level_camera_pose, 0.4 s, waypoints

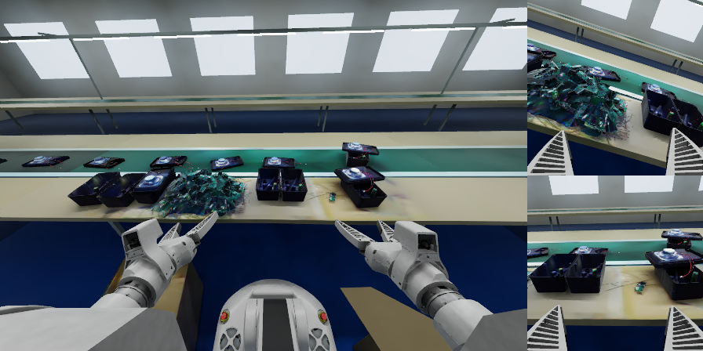R 286 411 330, 0 36 93, 100 3 -2, 119. L -217 401 340, 4 34 94, 95 -31 8, 119. Base. Camera 654, -1 56 83, 100 2 0
R571603332500536593600503498119 L446600335504534594595469508119 B500500500

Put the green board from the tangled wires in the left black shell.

B520498499
